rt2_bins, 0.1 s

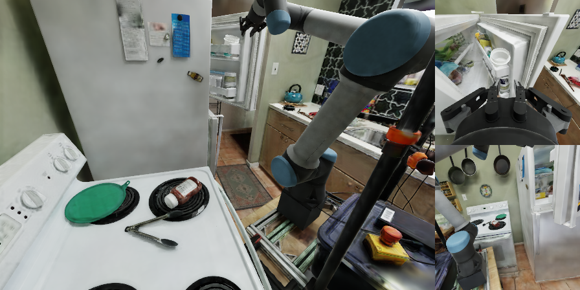R 504 -7 647, 79 -37 -49, -42 -91 0, 34. Camera -249 696 539, 71 -53 -46, -57 -82 5

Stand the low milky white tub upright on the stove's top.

0 144 128 133 131 127 128 153
